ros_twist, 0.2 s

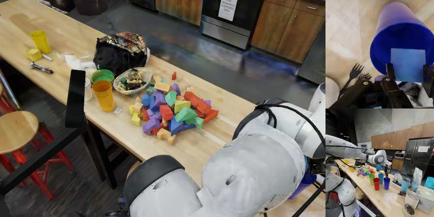R 352 -265 189, 9 -20 -97, 88 47 -1, 34. Camera -196 -18 871, 61 31 -73, 44 -90 -1

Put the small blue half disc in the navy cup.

twist: {linear: {x: 0.000, y: 0.001, z: -0.052}, angular: {x: 0.00, y: 0.00, z: 0.00}}
gripper: {position: 0.000}
